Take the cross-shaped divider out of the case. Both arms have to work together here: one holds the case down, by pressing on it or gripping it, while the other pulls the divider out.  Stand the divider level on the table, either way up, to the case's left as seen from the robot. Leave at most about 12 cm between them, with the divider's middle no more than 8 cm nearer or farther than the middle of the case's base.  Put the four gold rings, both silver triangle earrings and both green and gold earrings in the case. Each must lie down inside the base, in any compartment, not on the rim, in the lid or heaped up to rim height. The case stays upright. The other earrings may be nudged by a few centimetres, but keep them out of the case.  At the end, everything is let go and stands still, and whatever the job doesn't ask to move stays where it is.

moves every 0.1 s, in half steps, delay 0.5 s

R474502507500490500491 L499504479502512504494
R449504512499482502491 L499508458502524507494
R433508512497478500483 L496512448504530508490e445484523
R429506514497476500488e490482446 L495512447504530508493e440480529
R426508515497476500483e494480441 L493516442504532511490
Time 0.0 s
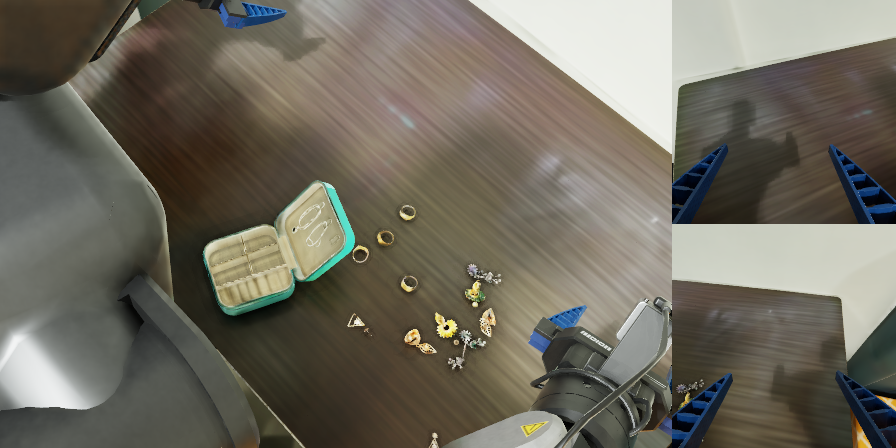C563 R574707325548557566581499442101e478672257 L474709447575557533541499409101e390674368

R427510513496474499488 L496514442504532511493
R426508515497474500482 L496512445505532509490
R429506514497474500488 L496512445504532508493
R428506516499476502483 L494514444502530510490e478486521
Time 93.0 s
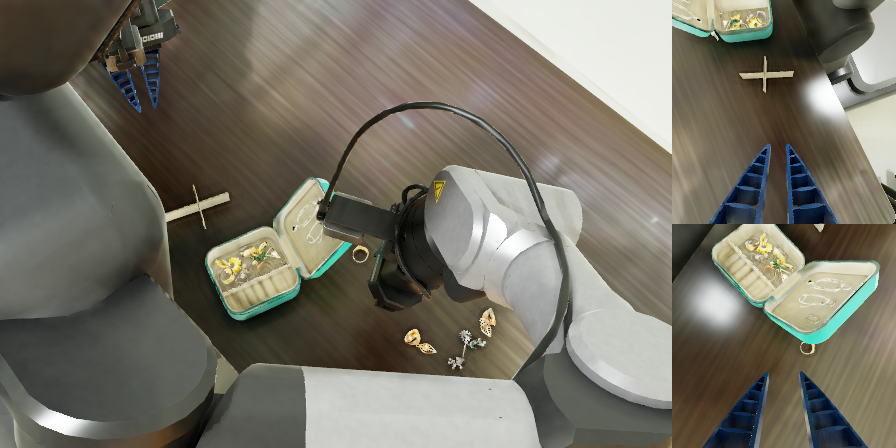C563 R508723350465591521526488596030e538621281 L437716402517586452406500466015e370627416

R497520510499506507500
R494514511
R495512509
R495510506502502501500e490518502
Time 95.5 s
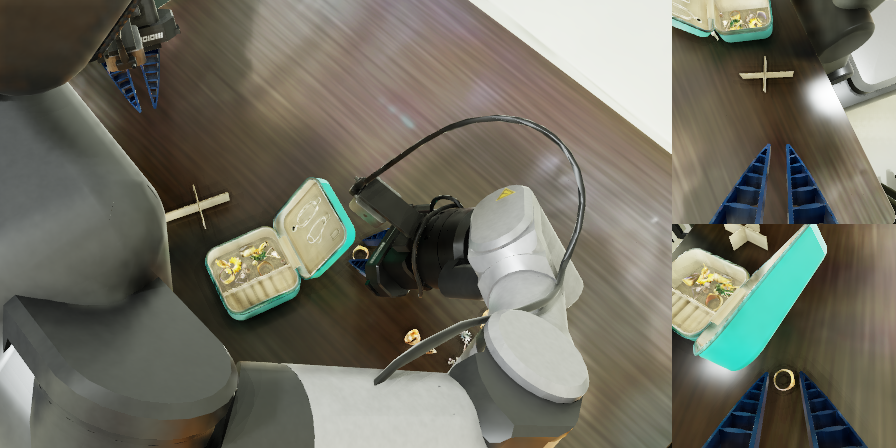C563 R504738362444576533551500586030e525644290 L437716402517586452406500466015e370627416

R501500498500500500495
R500500500500500500495
R505490497500500500495
R509480495500500500505
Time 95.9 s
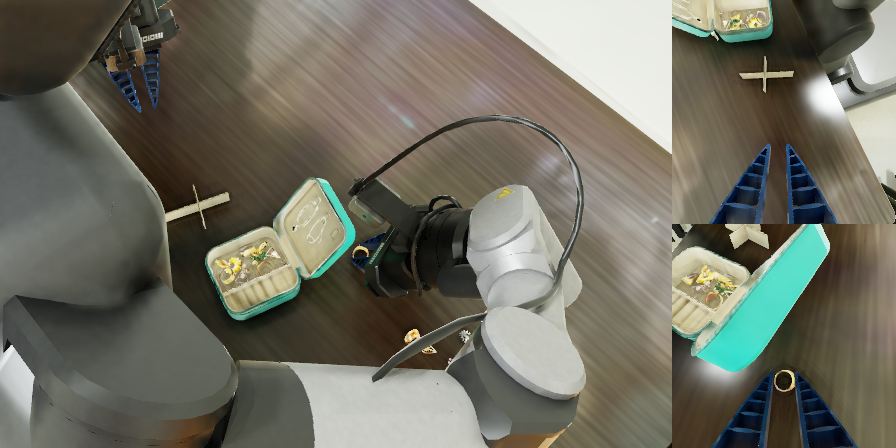C563 R504739362444576532551501586020e525644290 L437716402517586452406500466015e370627416

R526464487
R534450481
R524466489
R507486498
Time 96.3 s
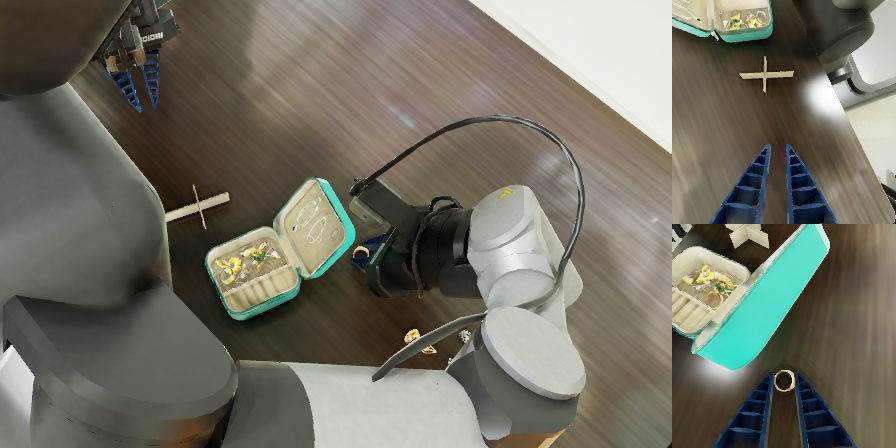C563 R504739362444576532551501586020e525644290 L437716402517586452406500466015e370627416

R497496500
hold
hold
hold
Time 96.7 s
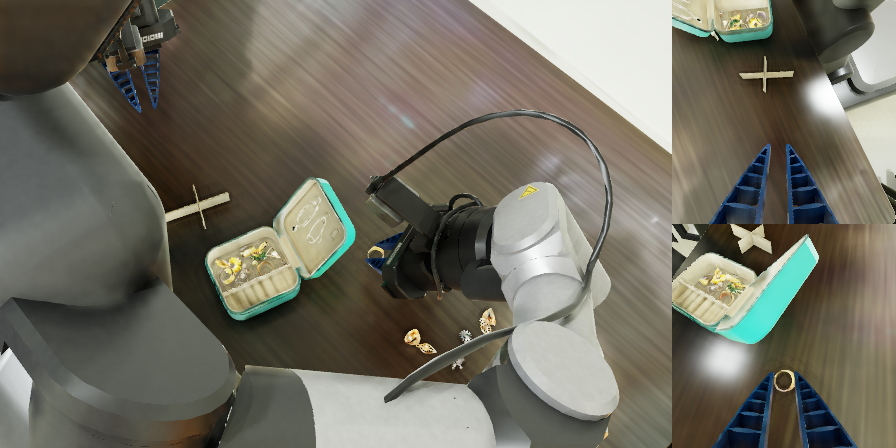C563 R509732359444577532551501586020e529640286 L437716402517586452406500466015e370627416

R503490477498504499500
R507482454498506499500
R498482436498510496500
R483482435497514497500
R459486443495520496500
R443492456494528495500
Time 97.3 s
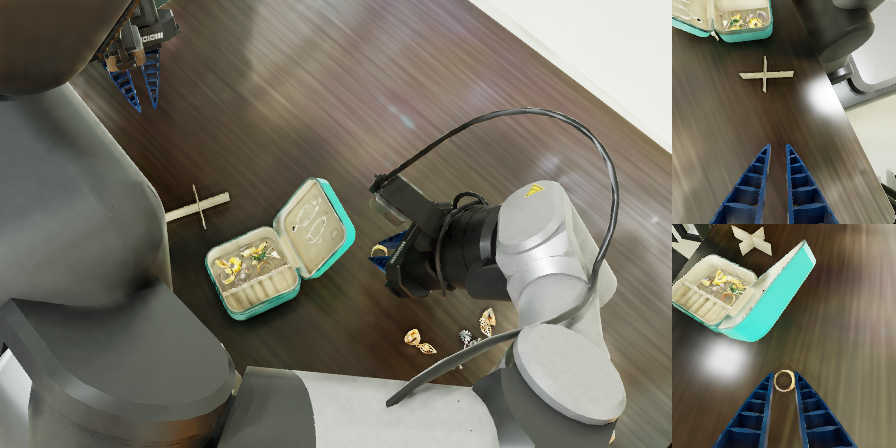C563 R509730359444576533551501586020e530638284 L437716402517586452406500466015e370627416

R427494466495526496500
R435496475495522496500e504478480
R453496485498510499500e500494487
R457498496498510499500
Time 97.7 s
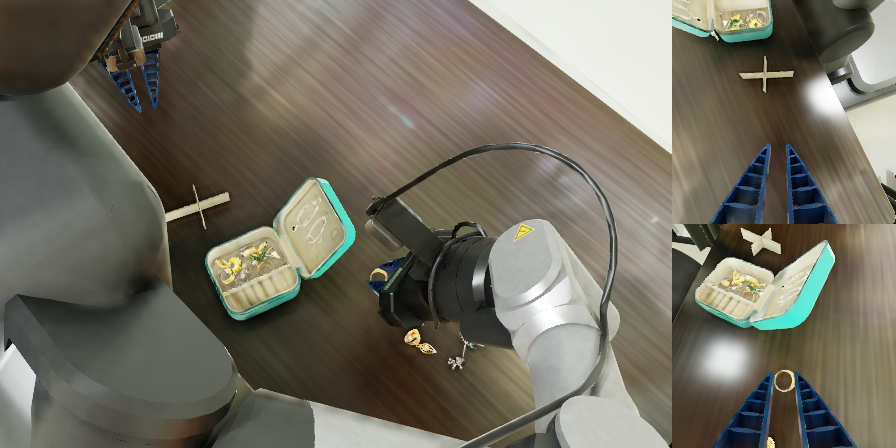C563 R509726349448578536558501582020e534633271 L437716402517586452406500466015e370627416

R467500499497512497500
R445496504500514497500
R435498517498516499500
R422498526500514500500
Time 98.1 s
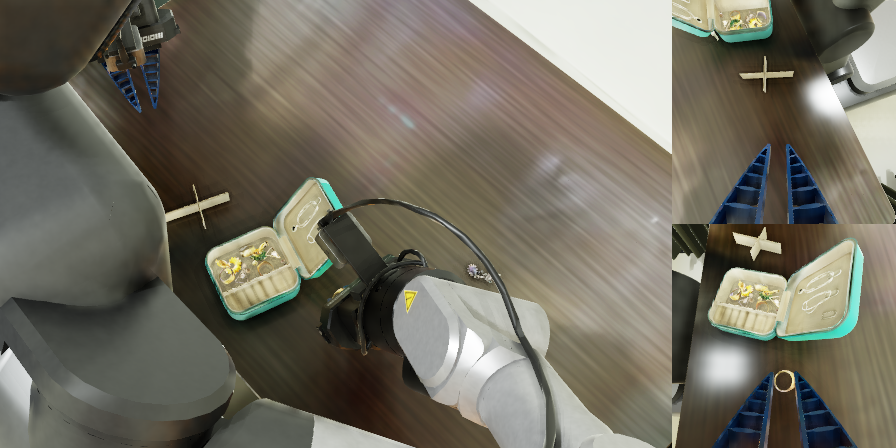C563 R497725342460581542574502567020e536626263 L437716402517586452406500466015e370627416

R428500537500512500500
R432500540499512502500
R460498527500508500500e471548513
R463502524500506500500e470544512
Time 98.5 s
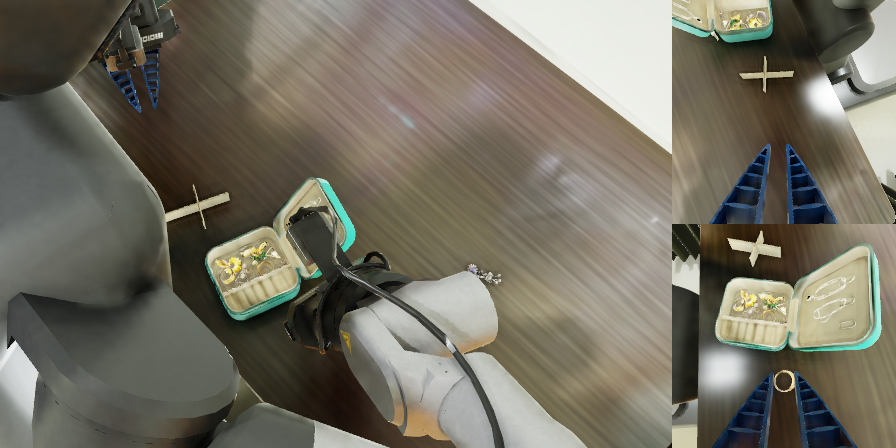C563 R489726343467584544581501558020e534630262 L437716402517586452406500466015e370627416

R464508525498508499500
R459506526500508500500
R479504514
R492514504
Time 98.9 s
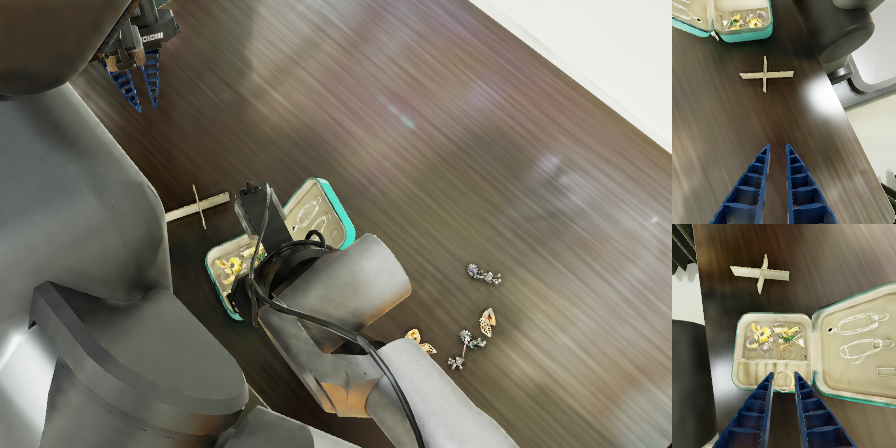C563 R477726349472584546586501550020e527643265 L437716402517586452406500466015e370627416

R502524501
R499524502
R497520500
R497516500
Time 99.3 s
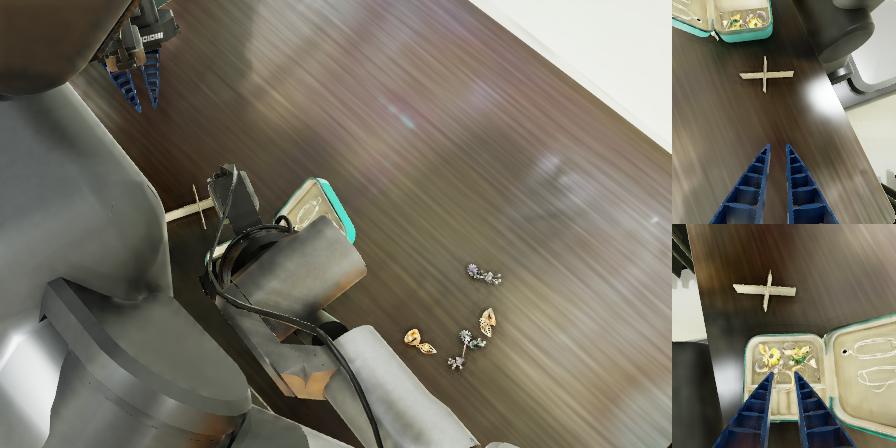C563 R470727354475585547589500546020e522651268 L437716402517586452406500466015e370627416

R496516499
R497514500
R498514499
R498512499
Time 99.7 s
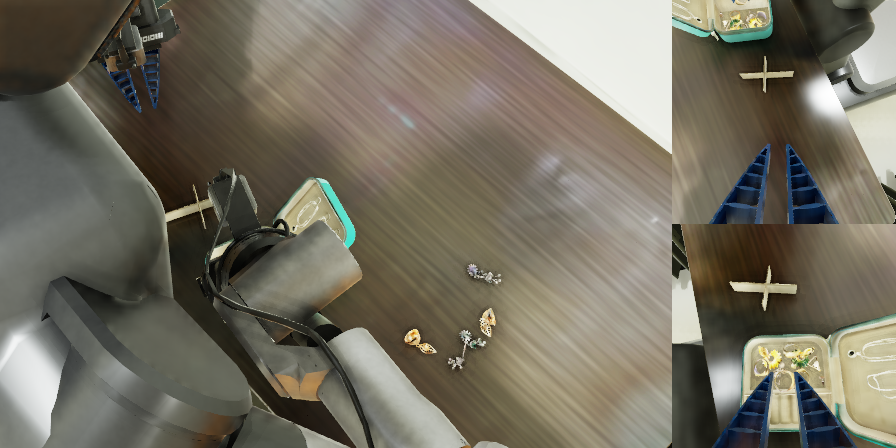C563 R470730354476585547589500545020e520653268 L437716402517586452406500466015e370627416

R496508499500498500514
R497504500500498500506
hold
hold
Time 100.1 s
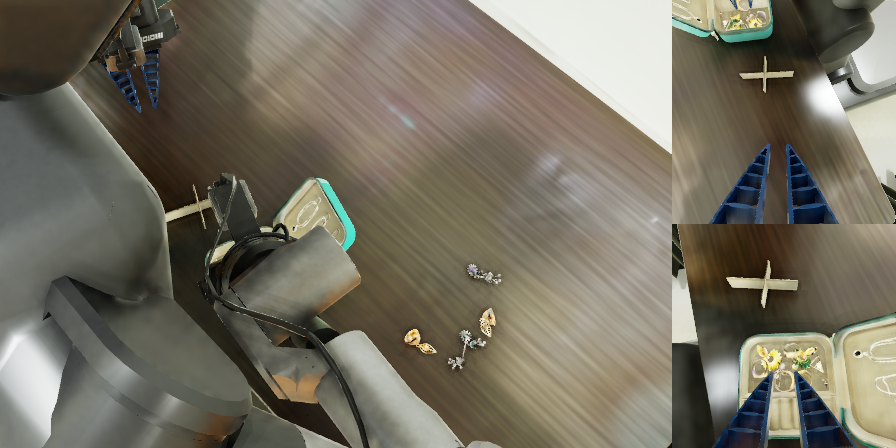C563 R470733355476585547589500545020e519654268 L437716402517586452406500466015e370627416

hold
hold
hold
hold
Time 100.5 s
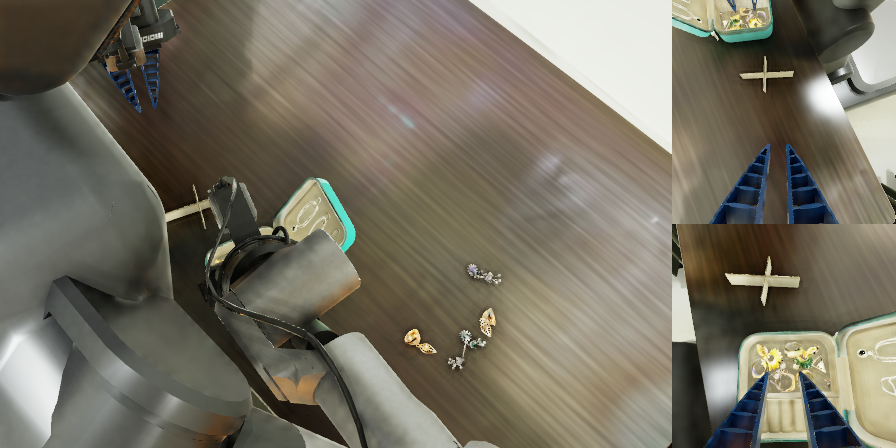C563 R470734354475585547589500546028e519654269 L437716402517586452406500466015e370627416

R500480500
R500458500
R505442497500500500506
R509440492500500500506
R513442484501502498519
R515444479503502500516
R516446477502500501522
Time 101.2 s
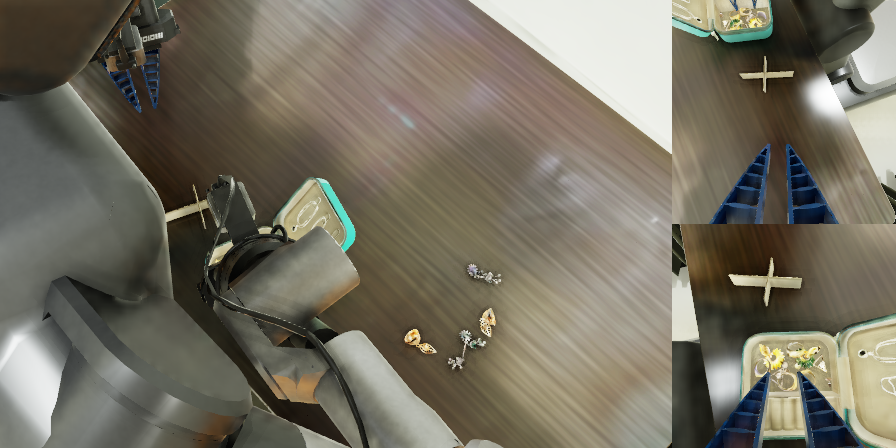C563 R469733354475585547589501546026e519654269 L437716402517586452406500466015e370627416

R516448477500500500515
R512468489501500498508e504490483
R504490498e496504489
hold
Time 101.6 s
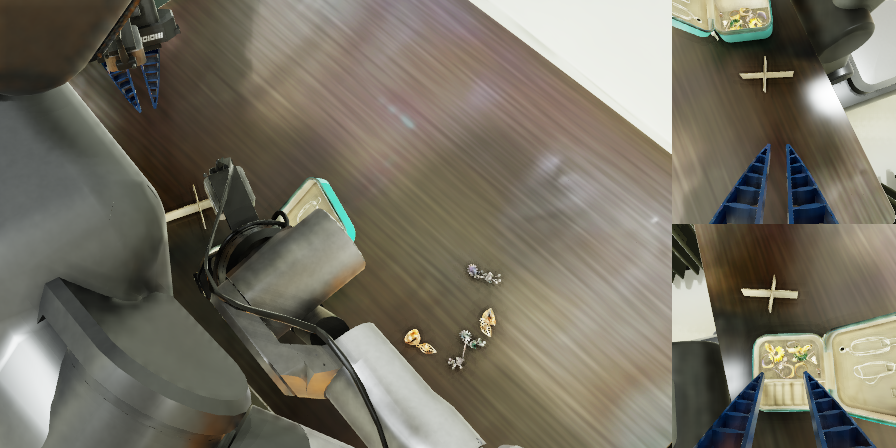C563 R470721351475585547589501546042e524648266 L437716402517586452406500466015e370627416

hold
hold
hold
hold
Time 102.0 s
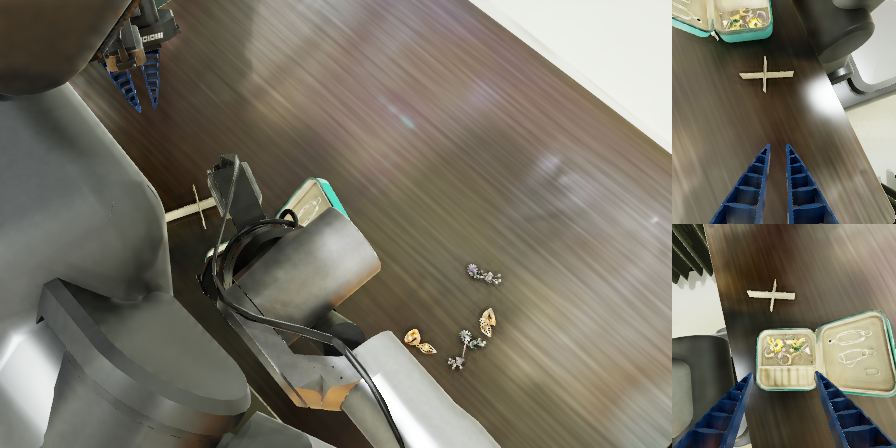C563 R473713348475585547589500546060e527644262 L437716402517586452406500466015e370627416

hold
hold
hold
hold
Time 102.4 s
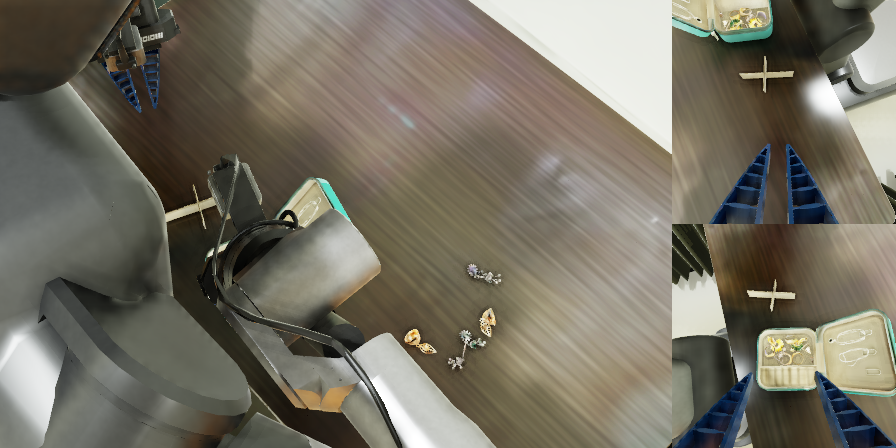C563 R473713348475585547589501546060e526644262 L437716402517586452406500466015e370627416

hold
hold
hold
hold
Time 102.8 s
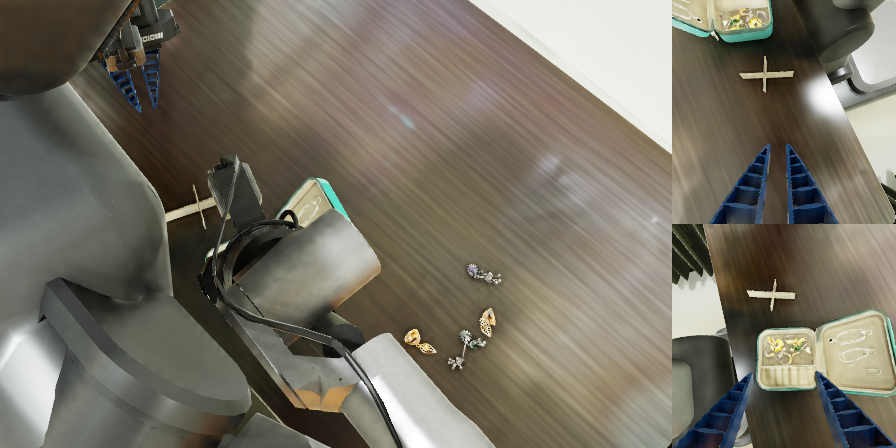C563 R473713348475585547589501546060e526644262 L437716402517586452406500466015e370627416

hold
hold
hold
hold
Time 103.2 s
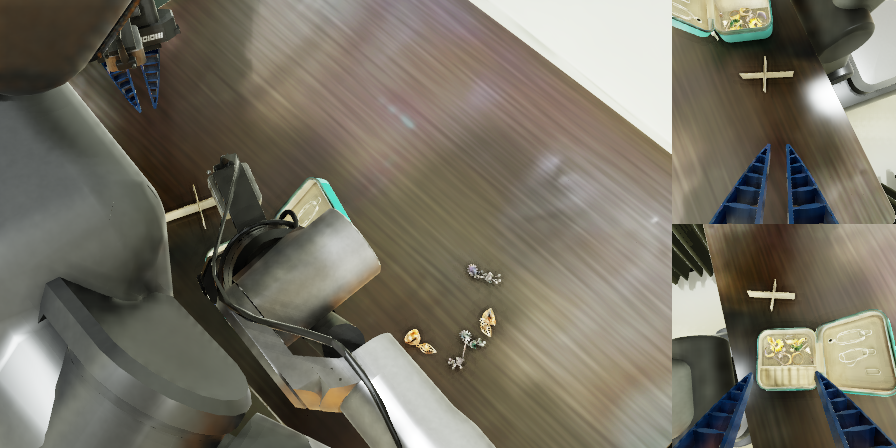C563 R473713348475585547589501546060e526644262 L437716402517586452406500466015e370627416

done
